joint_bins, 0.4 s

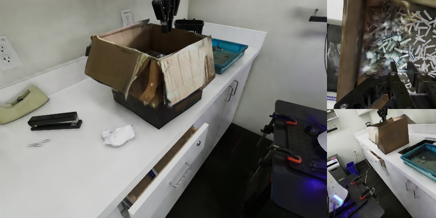R joints 13 19 -6 -82 2 101 9, 658 86 285, 1 -1 -100, 6 100 0, 22. Camera 398 623 439, 35 -68 -64, -89 -45 -1

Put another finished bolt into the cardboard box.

127 128 129 127 128 128 128 0
